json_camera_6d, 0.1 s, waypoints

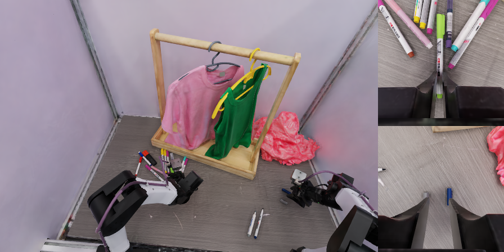R 440 286 817, -52 1 85, 58 -72 37, 32. L -63 279 898, -23 -10 97, 96 -19 21, 9. Camera 864, 1 -69 -73
{"right": {"position": [0.440, 0.286, 0.817], "rotation": [-0.620, -0.692, -0.371, 0.584, -0.722, 0.371], "gripper": 0.032}, "left": {"position": [-0.063, 0.279, 0.898], "rotation": [-0.166, -0.976, -0.144, 0.958, -0.194, 0.210], "gripper": 0.009}}

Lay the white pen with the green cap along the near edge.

{"right": {"position": [0.440, 0.286, 0.817], "rotation": [-0.624, -0.686, -0.374, 0.581, -0.727, 0.366], "gripper": 0.032}, "left": {"position": [-0.058, 0.263, 0.883], "rotation": [-0.196, -0.967, -0.164, 0.961, -0.223, 0.166], "gripper": 0.000}}
